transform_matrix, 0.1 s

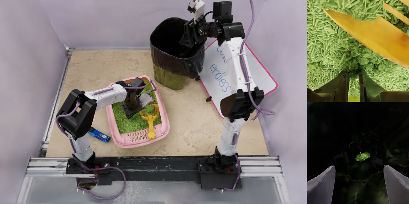R 495 -145 347, 59 65 -49, 74 -67 -1, 59. L 253 127 36, 6 -9 -99, -86 -51 0, 14. Camera -163 1 946, 48 0 -88, 0 -100 0
right matrix: 0.332 0.739 0.586 0.495 0.354 -0.674 0.649 -0.145 0.874 -0.008 -0.485 0.347; gripper: 0.059
left matrix: 0.503 -0.862 0.056 0.253 -0.858 -0.506 -0.085 0.127 0.102 -0.005 -0.995 0.036; gripper: 0.014

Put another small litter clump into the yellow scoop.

right matrix: 0.332 0.739 0.586 0.495 0.354 -0.674 0.649 -0.145 0.874 -0.008 -0.485 0.346
left matrix: 0.479 -0.876 0.064 0.255 -0.866 -0.483 -0.129 0.115 0.143 0.006 -0.990 0.072; gripper: 0.000
